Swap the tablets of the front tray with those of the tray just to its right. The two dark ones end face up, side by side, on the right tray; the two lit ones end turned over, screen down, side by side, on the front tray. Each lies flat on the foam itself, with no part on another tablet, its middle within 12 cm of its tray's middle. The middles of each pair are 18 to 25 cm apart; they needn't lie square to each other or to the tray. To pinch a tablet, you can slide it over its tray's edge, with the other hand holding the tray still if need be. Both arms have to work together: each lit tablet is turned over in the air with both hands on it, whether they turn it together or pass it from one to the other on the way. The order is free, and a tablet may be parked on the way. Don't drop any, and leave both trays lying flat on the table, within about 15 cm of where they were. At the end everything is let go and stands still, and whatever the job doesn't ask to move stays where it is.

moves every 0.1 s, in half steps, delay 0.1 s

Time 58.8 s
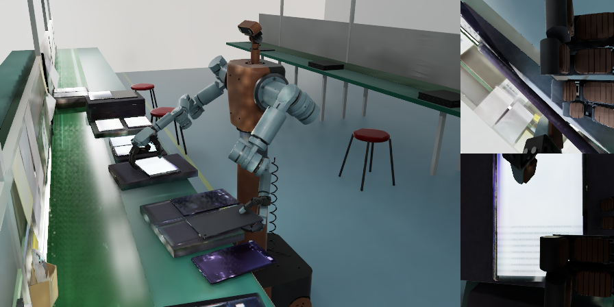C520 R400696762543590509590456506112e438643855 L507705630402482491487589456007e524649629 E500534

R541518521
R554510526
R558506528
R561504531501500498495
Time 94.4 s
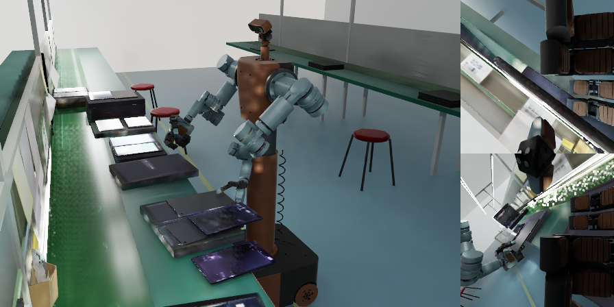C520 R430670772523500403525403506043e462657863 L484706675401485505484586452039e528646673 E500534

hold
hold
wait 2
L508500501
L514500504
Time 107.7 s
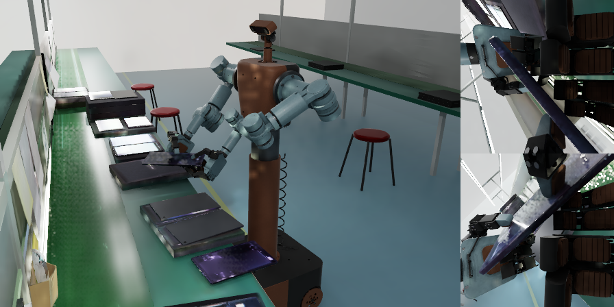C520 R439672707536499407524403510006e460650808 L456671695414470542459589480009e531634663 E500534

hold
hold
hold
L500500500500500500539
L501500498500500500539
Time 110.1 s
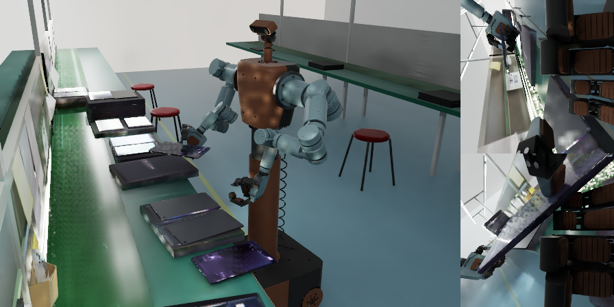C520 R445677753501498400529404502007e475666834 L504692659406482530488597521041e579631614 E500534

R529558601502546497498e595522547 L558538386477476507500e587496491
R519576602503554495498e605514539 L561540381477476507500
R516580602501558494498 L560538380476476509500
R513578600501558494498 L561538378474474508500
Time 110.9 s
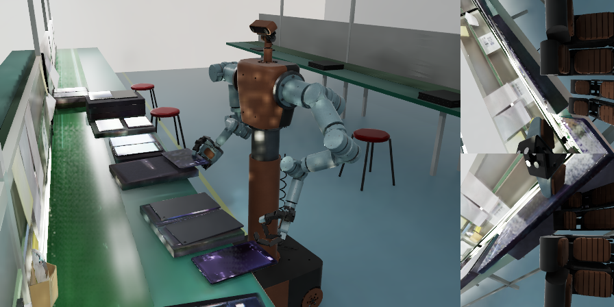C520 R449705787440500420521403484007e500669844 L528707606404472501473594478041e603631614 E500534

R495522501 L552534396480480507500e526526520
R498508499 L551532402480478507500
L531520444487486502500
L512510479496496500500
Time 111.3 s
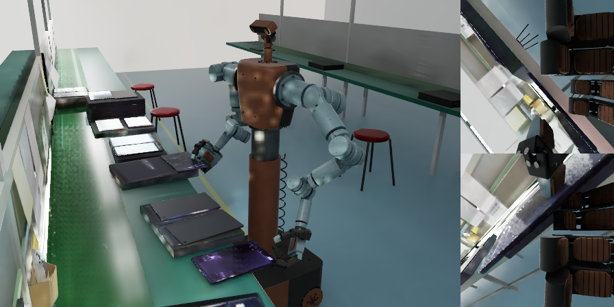C520 R448707787439500421521403484007e501669845 L538713586406468491473588461041e607635616 E500534

L505502491
hold
hold
hold
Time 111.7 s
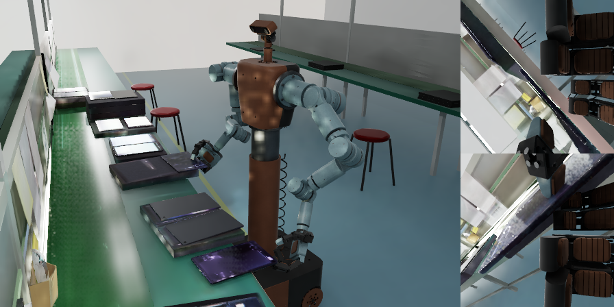C520 R448707787439500421521403484007e501669844 L538713586406467491473588461041e607636617 E500534

hold
R500500500500502500540 L495500497
R500500500500502500540 L491500495
R500500500500500500540 L470500484
R502500501500500500540 L450500475
R521500512500500500540 L436496467
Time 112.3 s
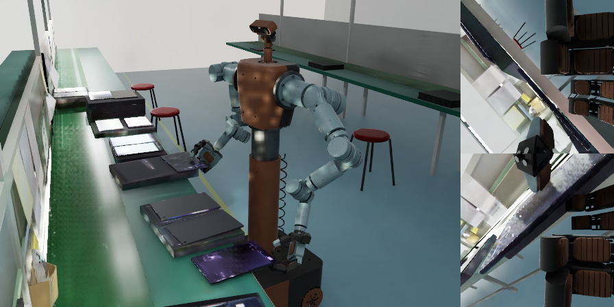C520 R448707786439500421521403485056e502669845 L533714583406468492474588461041e604637617 E500534

R541500522500500500540 L431496464
R554494534498494492540 L434496466
R560488540495488485540 L441498470
R537472540490476471539 L462498482
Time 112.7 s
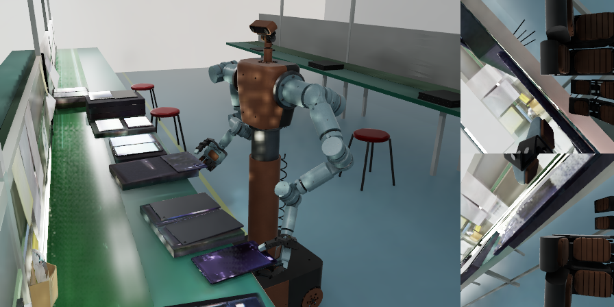C520 R458706793442501418516402488121e504667854 L520714576406468491474588461042e597639617 E500534

R511458537484462456523 L482498492
R489454535480462451507 L492498498
R481452533479458448500
R472454528478460450500e438480558
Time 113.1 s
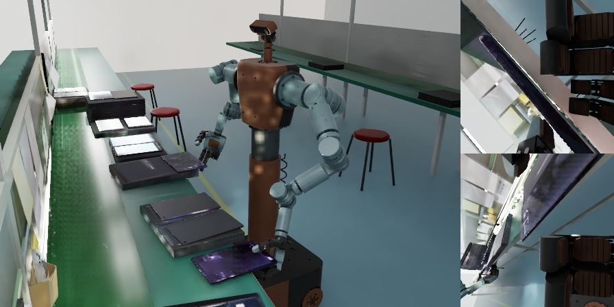C520 R460698799474506404479402499142e497663871 L517714575406467491473588461042e595640617 E500534

R466456526478460450500e428486536
R462462522478462450500
R458462517478460447500
R465458496479466457500e398486491
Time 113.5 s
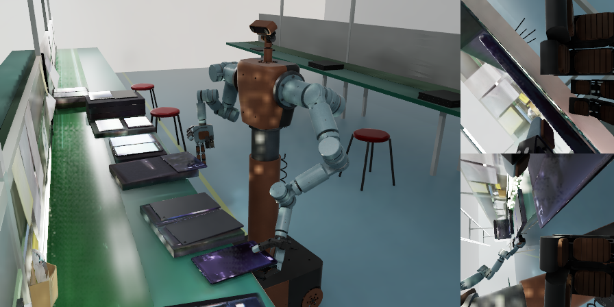C520 R455691803507496400444417499143e481660877 L517714575406467491473588461042e595640617 E500534

R475456476482474468500e414488477
R494462459489482484500
R507464448491488495500
R514466445490490497500
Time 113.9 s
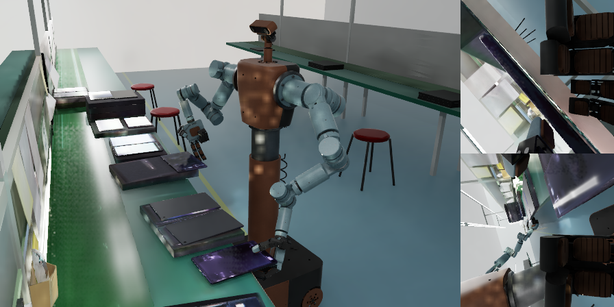C520 R453683796519484403433426498143e465658873 L517714575406467491473588461042e595640617 E500534

R513466447490490497500e462492470
R500476461492492502500e468486488
R485488475495496509500
R478492482493498512500
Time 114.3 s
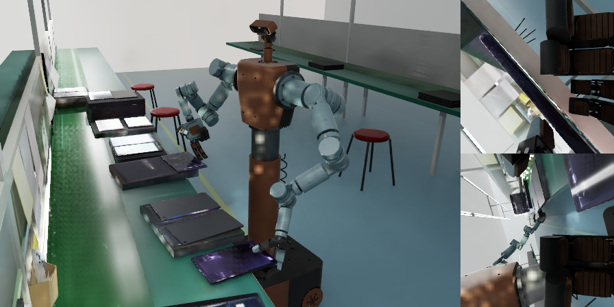C520 R454677787526479406434425499143e460658868 L517714575406467491473588461042e595640617 E500534

R473494486492500514500
R473494486495502513500
R473492486496500511500
R469492486495500509500
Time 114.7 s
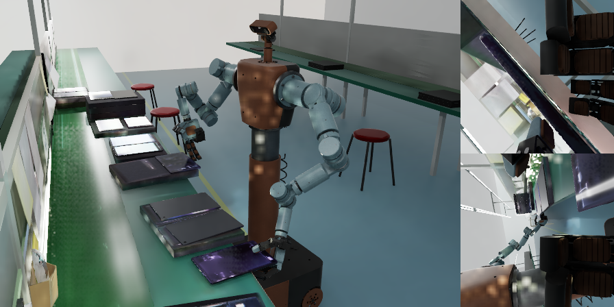C520 R448676784529477407442419502143e458657866 L517714575406467491473588461042e595640617 E500534

R467494485496502507500
R465498484496502507500
R464500483
R477500489499500502500
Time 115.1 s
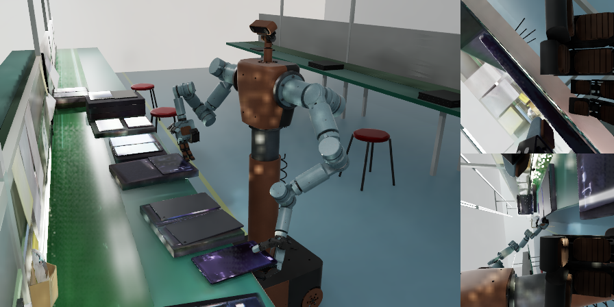C520 R441675781529476408445416505143e456656865 L517714575406467491473588461042e595640617 E500534

R488500493
R495500497
hold
hold
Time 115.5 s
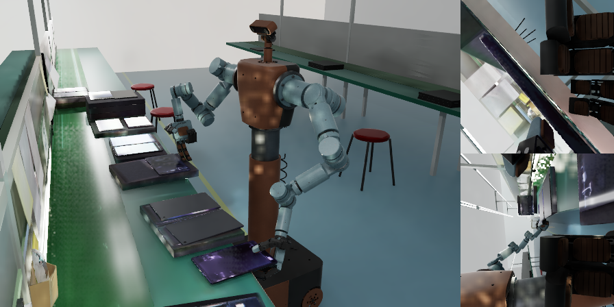C520 R439675780530475408446416505143e454656864 L517714575406467491473588461042e595640617 E500534

hold
hold
R497500498 L500500500500500500460
R491500495 L500500500500500500460
R472502484499500502500 L502496501500500500492
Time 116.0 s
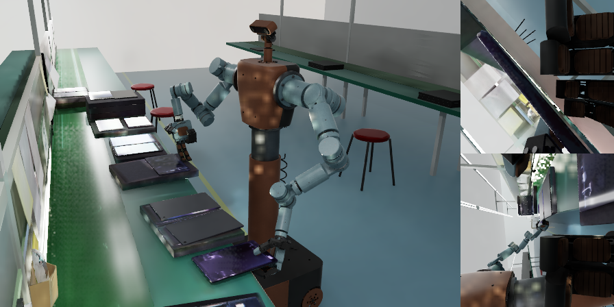C520 R438675780529475408446416505143e453655862 L517714575406468491474588461008e595639617 E500534

R452502474498500503500 L502492501
R438500468 L506468501
R431498464 L510446503
R430500466 L508432510
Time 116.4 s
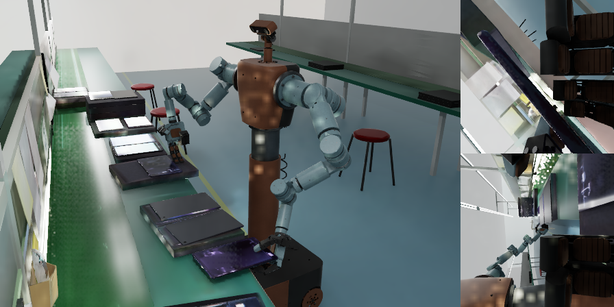C520 R426676773530475408447415506142e447652856 L518708576406468491473588462008e597635615 E500534

R428498465 L509422512
R428498465 L488422540503504495496
R429498463 L470428566503508490496
R429498463 L452430585506510490496
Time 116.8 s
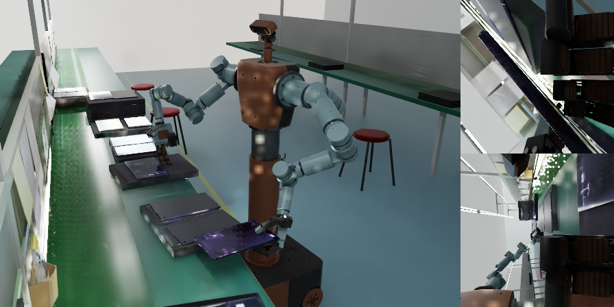C520 R411676766530475408447415506142e439646847 L516692584404473494477590463008e598628611 E500534

R430496466 L443434597508512486496
R450494475 L436432601507512488496e441516505
R468494483 L437432602507512488496e426522512
R505480496501502503500 L440440602507512488496
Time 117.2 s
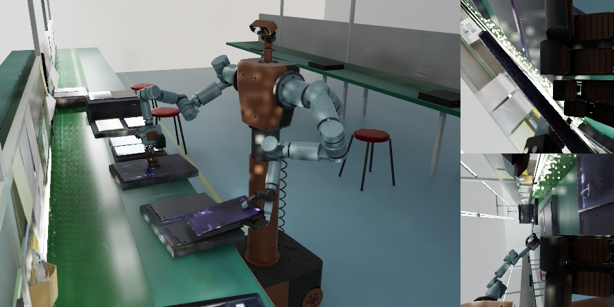C520 R400675760530475408447415506143e435641840 L505679606401485500486594470008e586629612 E500534

R534462501501502505500 L436440604506512490496
R563470479499498521500e530542504 L436460604505514499496
R579478454498500534500e546556490 L439478603501516505496
R596490432497500540500 L443492603499514509496
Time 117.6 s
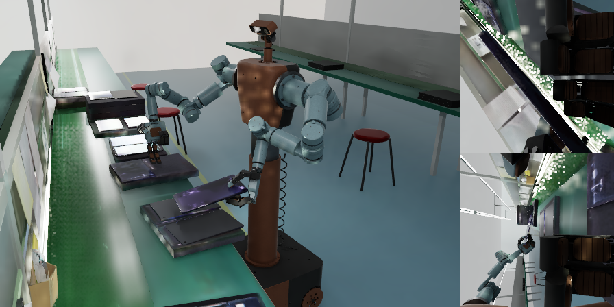C520 R410669755530480407460409507143e439645838 L492671627401488510486595474008e568633619 E500534

R597498423498498543500 L446498603499514509496
R598504417497498547500 L445500605499516509496
R595508414497500552500 L446500603498516511496
R588516415499500553500 L446500603498514511496
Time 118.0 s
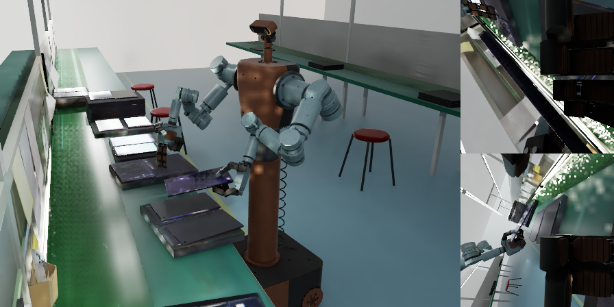C520 R429669738534491406496400508143e449654830 L481670648404481520476594474008e555640631 E500534

R575522417500500556500 L443500604499514509496e459528573
R548516447500498535500 L443500604499516509496e463526574
R529510475501498514500 L446500603501514510496
R508504491500500507500 L446500603499514509496
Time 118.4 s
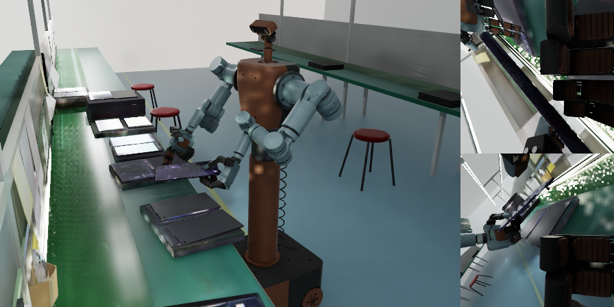C520 R439672726535499406523403509144e457657822 L468671670408475531467591477008e546644646 E500534

R504502498 L444500602499516509496
L449500593499514509496
L453498586499512509496
L470500554500508504496
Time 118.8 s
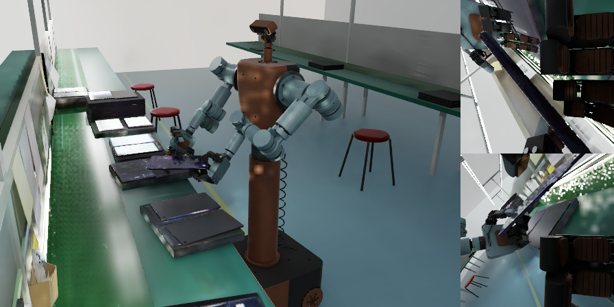C520 R440672726535500406524403509144e458657822 L457671690414469540459589480008e541645659 E500534

L487500525
L495500509
L500498504
hold
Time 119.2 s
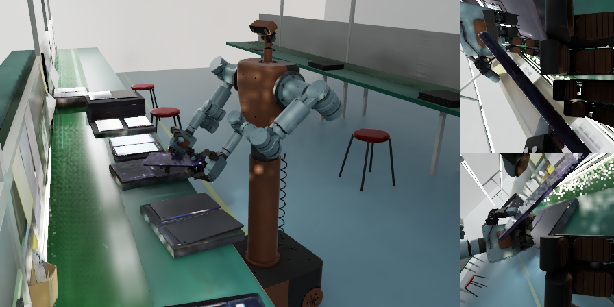C520 R440672726535500406524403509144e458657822 L456671693414469541458589480008e539645663 E500534

hold
hold
R500500493500500500460
R498500487500500500460
R497500459498500499460
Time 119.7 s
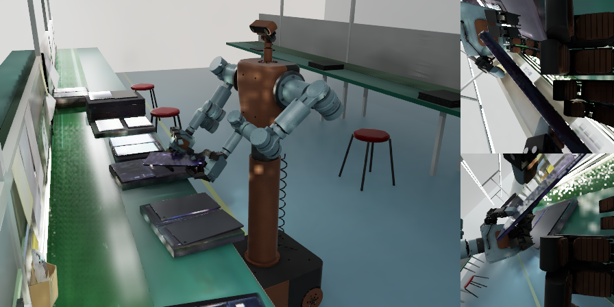C520 R440673725535500406524403509099e458656819 L456671693414469541458589480008e539645663 E500534

R496500432497498501460
R496498424499498502471
R494498424499500502485
R497496450
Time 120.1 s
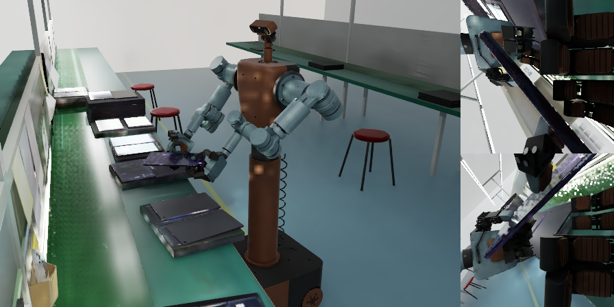C520 R438673710536499407525404510041e458652812 L456671693414469541458589480008e539645663 E500534

R500498477
R498500492
hold
hold
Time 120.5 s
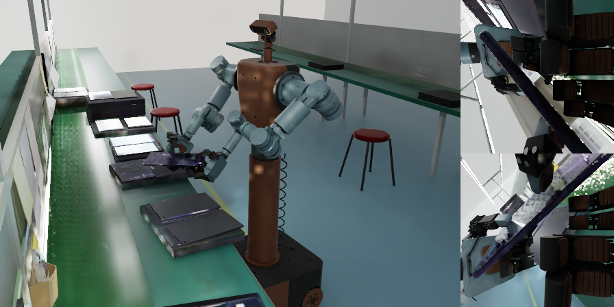C520 R438673707536499407525404511041e459650807 L456671693414469541458589480008e539645663 E500534

hold
R501500498500498500460
R500500500500498500460
R500500500500500500495
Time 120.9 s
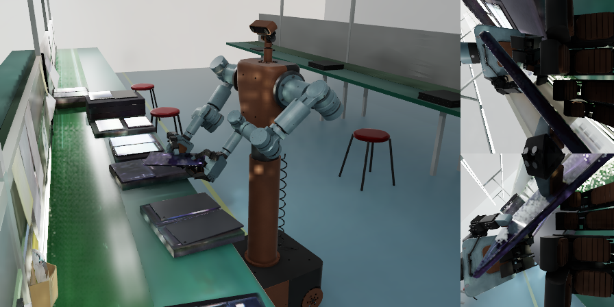C520 R439673706536499407525404511007e459650807 L456671693414469541458589480008e539645663 E500534

hold
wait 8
L500500500499500502539
L500500500499500502539
L500500500500500500521
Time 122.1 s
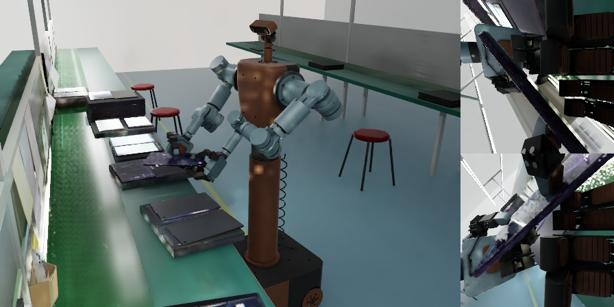C520 R438673707536500407525404510007e459650807 L455670693415468541457588480039e539645663 E500534

hold
hold
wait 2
R495500501 L502500501
R490498501 L504500500
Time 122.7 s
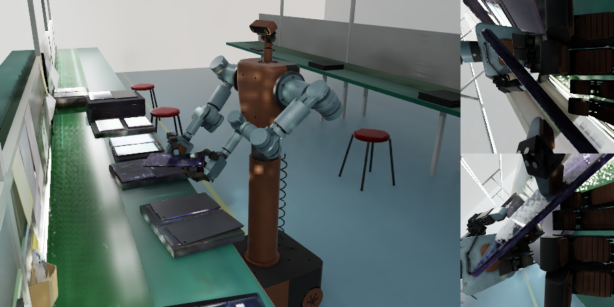C520 R439673706537500407525404510007e458650808 L455670693415468541457588480040e539645663 E500534

R463498504 L519500491
R436500506 L536500482503498499500
R443500529499506502497 L548500450509494501500
R463502548499510502497 L555500423513492501500
